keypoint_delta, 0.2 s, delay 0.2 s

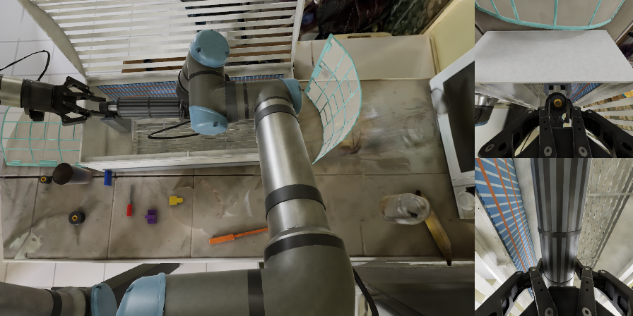R -197 737 315, -39 92 -2, 4 0 -100, 64. L -427 699 306, 79 61 4, -5 0 100, 39. Camera 852, -5 98 21, 100 5 0

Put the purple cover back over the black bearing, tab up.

R500500500502500460498500540 L482471493499503504496506491
